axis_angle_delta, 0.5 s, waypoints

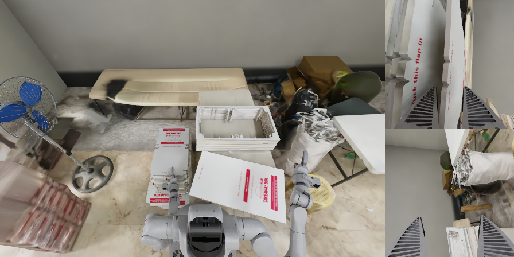R 432 -652 263, 86 -44 -26, -23 12 -97, 115. L 561 270 -210, 93 15 -32, 32 5 95, 53. Camera -115 25 1262, 63 3 -78, 2 -100 -3

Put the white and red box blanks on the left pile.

right position: 0.0 0.0 0.0; rotation: -0.65 -0.35 0.67 0.1; gripper: 11.7
left position: -6.3 -0.2 -0.8; rotation: 0.18 0.82 -0.54 1.0; gripper: 5.4
